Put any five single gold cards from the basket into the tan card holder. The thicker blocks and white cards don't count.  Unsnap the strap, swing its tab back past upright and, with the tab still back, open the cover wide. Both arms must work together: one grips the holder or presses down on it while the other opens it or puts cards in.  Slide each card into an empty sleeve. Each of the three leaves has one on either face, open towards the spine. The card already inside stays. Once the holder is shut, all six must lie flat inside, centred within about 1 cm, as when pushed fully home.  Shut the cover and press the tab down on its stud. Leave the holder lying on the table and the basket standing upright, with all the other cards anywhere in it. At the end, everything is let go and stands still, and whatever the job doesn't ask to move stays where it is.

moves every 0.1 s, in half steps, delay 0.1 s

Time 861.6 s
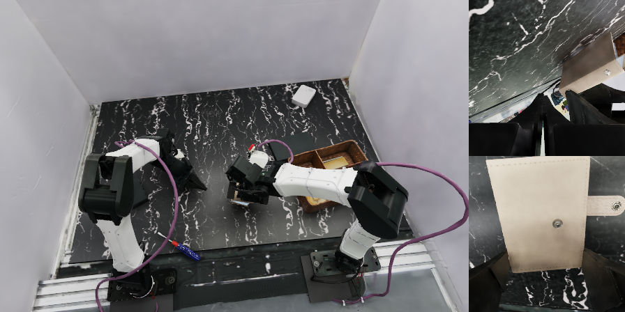C557 R505709350475586545595530495075 L474710356565575494564450559000

R496468536520488555490 L539506508506494501500
R490464533520486553490 L527510511506496501500
R489460531521484549490 L521512508506496501500
R495462530521486551490 L521516506
R493458527519488542490 L518516502
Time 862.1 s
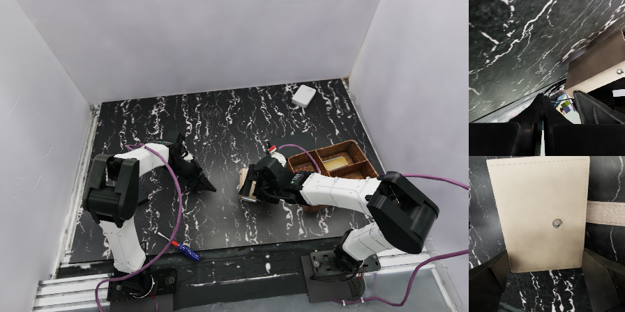C557 R511711354457576548586551497075 L479712357566575497561448560000

R481454522518488534490 L516518502
R472454515517488526490 L512522501
R474454515516490522490 L508526499
R476456513516490520490 L506530497
R479458512514492520490 L506534497
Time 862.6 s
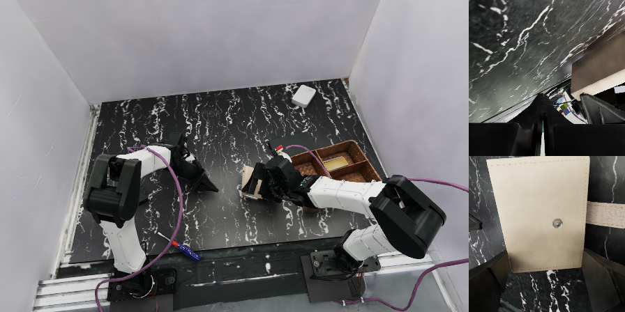C557 R511710355451572549582557499075 L480713357567574499561446559000

R481462512512492517490 L506538497
R483468510511496513490 L506536497
R487480509507498509490 L506528497
R491490505506498505490 L506522497
R498496504 L506518497
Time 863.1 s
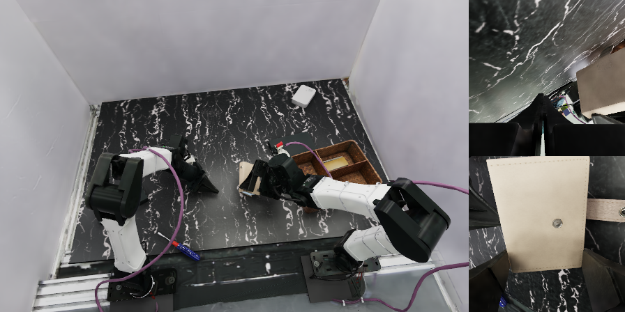C557 R509705357444565551578563505075 L480716357567574499561446559000

R500502500 L505518494
R502504498 L505518494
R502504498 L505516494
R502504498 L502512496
R502504500 L500506498
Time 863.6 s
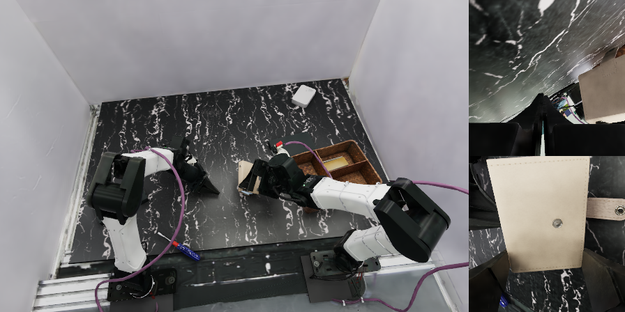C557 R508705357443564551577563506075 L481718357566575498562448559000

R502504500
R502504500
R502504500
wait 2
L480488500
L458478499
R489506493494502485490 L440466497
R475510487487504470490 L426456498
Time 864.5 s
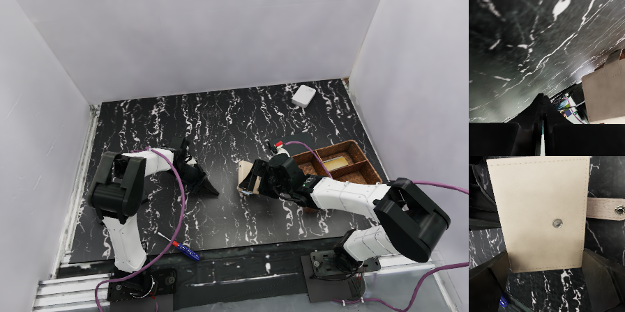C557 R508705357443564551577563506075 L479719357565576498562449559000

R463512486483508458490 L424444498
R455510485483508452490 L430434500504506498500
R465516486484510448490 L435424503508508497500
R480524484484512446490 L435422503509508495500
R486530484486512446490 L454436499509508495500
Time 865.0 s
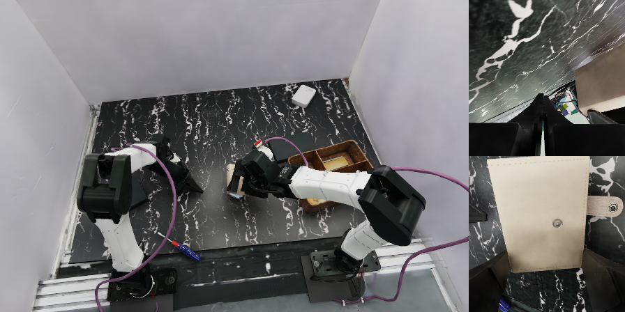C557 R498706355458578546589546503075 L465714357564577497561451562000

R488530481488510448490 L472450495506508497500
R488530479490508449490 L493460493506508497500
R488530479490506449490 L500464498506506497500
R490528479491506451490 L500464504509504495500
R496524481493506453490 L499464506509504495500
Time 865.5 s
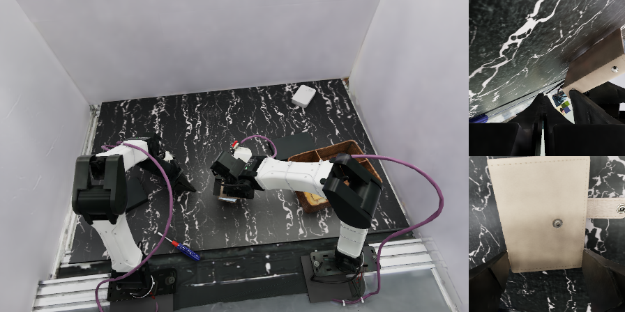C557 R489711353481590540598520500075 L461711356564576495562451561000

R506518483494506459490 L499466508509502495500
R512516485498504466490 L501476506506502497500
R517516488499504472490 L502488502
R517516488499504476490
R515518488498504478490
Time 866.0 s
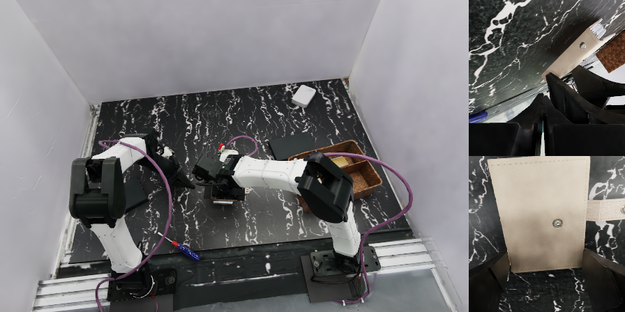C557 R486714351493592538600507500075 L461707357565576497563448558000

R513520489500504480490
R515518490500504480490 L498504502
R515514490500504484490 L498504502
R517508492500504484490 L498504502
R517504492500504486490 L500504502
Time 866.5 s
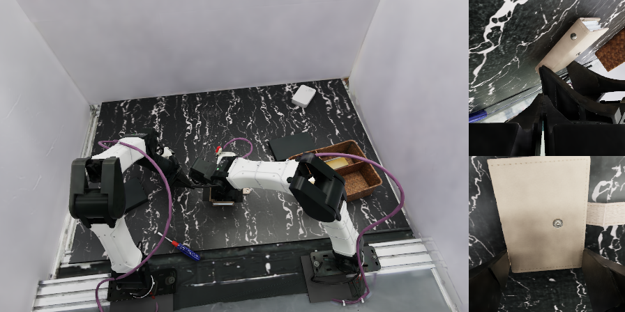C557 R486716351497593538600503500075 L461706357566576498563448558000

R517504492500504486490 L500504500
R517504492501502488490 L500504500
R517504492501502488490 L500504500
R517504494501502488490 L500504500
R515504496499502490490 L500504500
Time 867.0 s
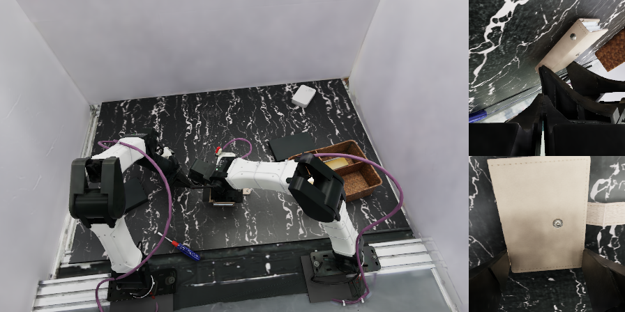C557 R486716350499593538600501499075 L461706357566576498563448558000

R510502499501502492490 L500504500
R510500499 L500504500
R506500501 L500504500
hold
hold
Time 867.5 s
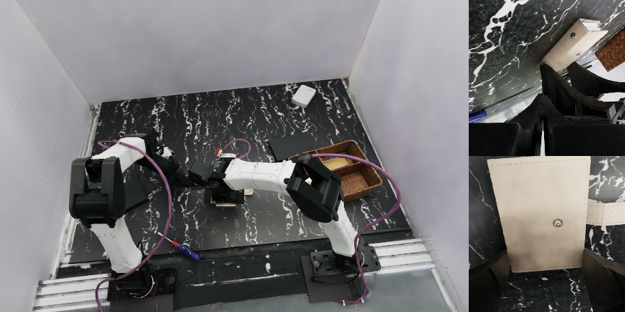C557 R488717350504592538600497498075 L461706357566576498563448558000

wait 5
R498502502
R498504502
R498504500
R498504500
R498504502
R498504502
R498504502
R498504500
R498504500
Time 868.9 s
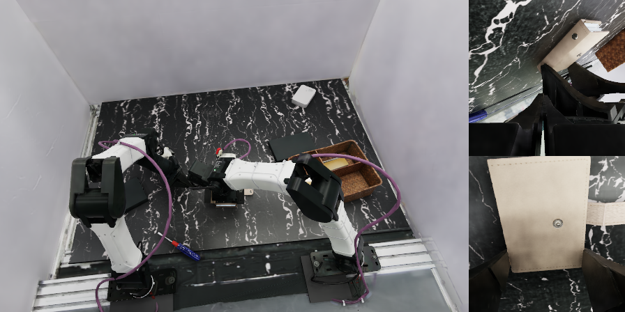C557 R488717350504592538600497498075 L461707357566575497563448558000

R500504500
R500506498
R502506498
R502506498
R502504498
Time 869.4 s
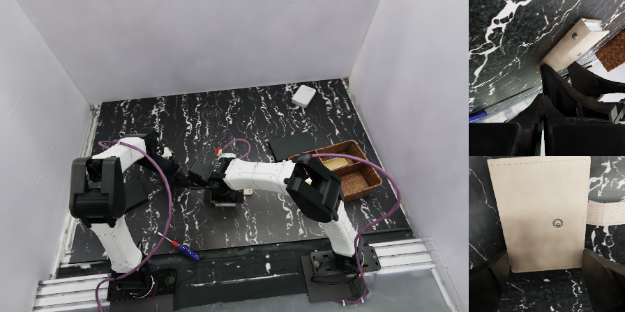C557 R488717350503592539600498498075 L461707357566575497563448558000

R502504496
R502504498498500500516
R502502498498500500516
R502502498498500500516
R502502496
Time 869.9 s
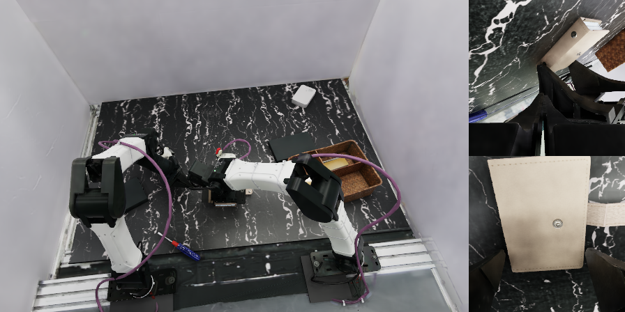C557 R488717350503592539600498498089 L461707357566575497563448558000

R502500496
R502500498
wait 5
R502478498
R502458498
R502438498
R498416502
R494426503
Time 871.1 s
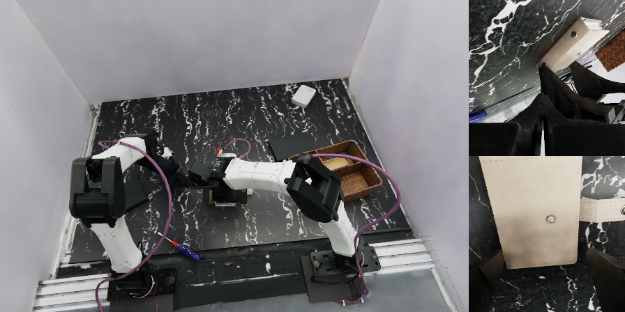C557 R489714350505593537600495498090 L461707357566575497563448558000

R498440502
R500454500
R498458502501500506500
R494458503503500508500
R491458505503500510500
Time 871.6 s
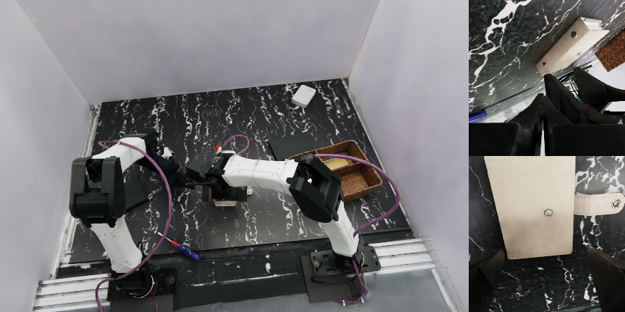C557 R489712349507593537600493498090 L461707357566575497563448558000

R491460505503500510500
R491468505503500508500
R496484504
hold
R504512500
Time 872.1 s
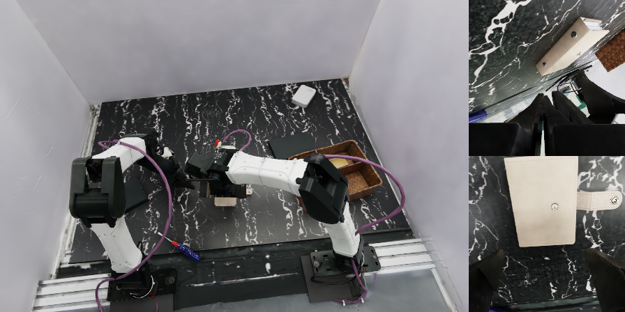C557 R487705350502592539600499498090 L461707357566575497563448558000

R504512500
R502512498
R502512498
R502512498
R504510500
R504510500
R502510498
R502510498
R518504504501498510479
R533496512505498525479
R545486515508496537485 L524506503
R531450528514498556500 L548510503
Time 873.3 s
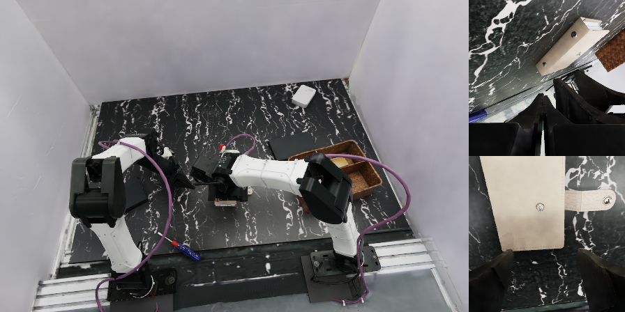C557 R496712348503593536600497499069 L461707357566575497562448558000

R508434539521496567466 L570516506
R500442538521494569466 L582520505
R500466536519492564475 L574522508
R500480536519490562500 L561522513500494500500
R500482536519490562500 L547526513500492500500
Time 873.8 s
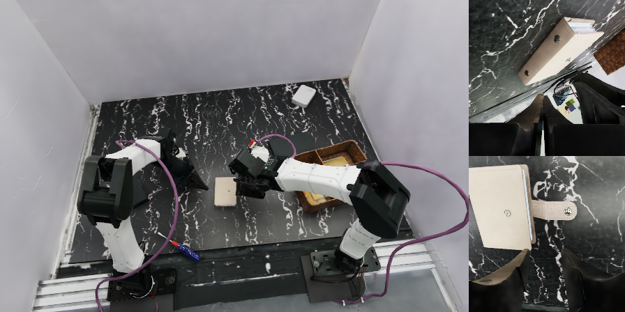C557 R505707352478588541597525498036 L473709357565575495564448557000

R496476540523488565500 L539530510500494500500
R491468541525488565500 L531532507
R486462539525488561500 L523528507
R480458534524488555500 L517524506
R471452527521488543500 L510516505
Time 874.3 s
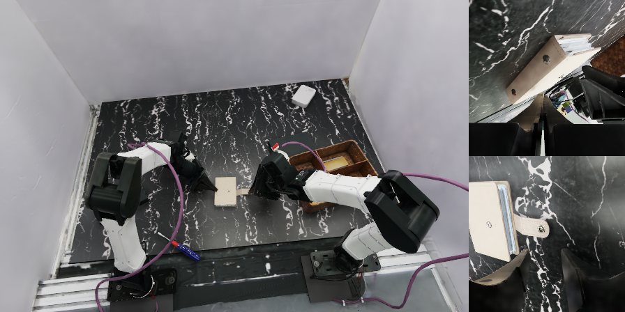C557 R513713356454577545586551500036 L480713358566575496562449559000

R467448523521490532500 L508518503
R466448518517492524500 L504522500
R472456515516494520500 L504524500
R479462512512496515500 L502526498
R481464510512496515500 L502526500
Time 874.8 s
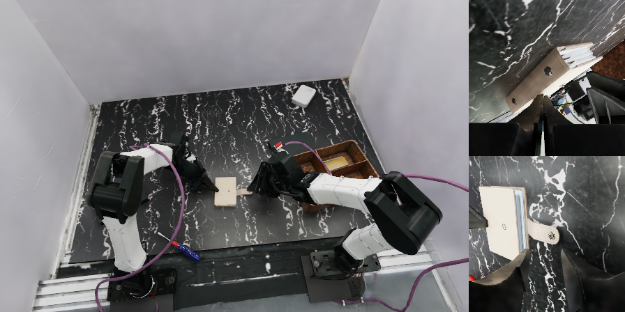C557 R511711358447571547581558504036 L480715358566575497562448559000

R485470508511496513500 L502530500
R489480507507498509500 L502530500
R496492504 L502530500
L500530500
L498530500
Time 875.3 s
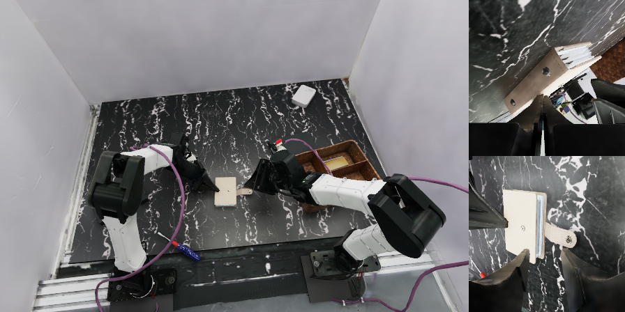C557 R509706359441564549577563509036 L481715358567574497561447559000

R502504500 L498530500
R504504500 L498530500501498506500
R502504498 L498530498501500506500
R502504498 L498530498501500506500
R502504498 L498530498503500506500
R502504498 L498530500503500506500
R502504498 L498530500503500506500
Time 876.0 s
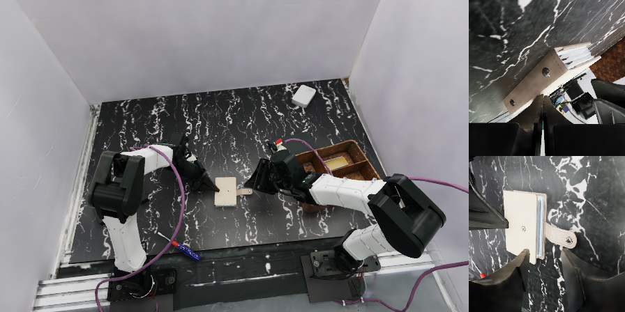C557 R509706359442564549577563508036 L481715358568574497561447559000

R502504498 L498530500503500506500
R502504498 L498530500503500506500
R506518501 L498530500503500506500
R510530503500498498500 L498530500501500506500
R511534505 L496530500501500508500
R505532507 L496530500501500508500
R497522508 L496530498501500508500
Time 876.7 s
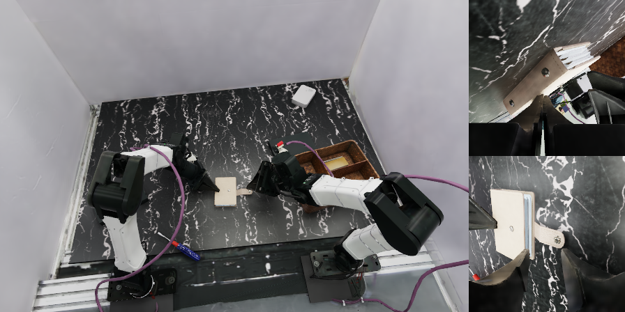C557 R511710359443567549578562507036 L481715358568573497560447559000

R491516507504496504500 L496530498501500508500
R491510507504496504500 L496530500501500506500
R493510505504496504500 L496530500501500508500
R493512505504498504500 L496530500501500508500
R494516503 L496530500501500508500
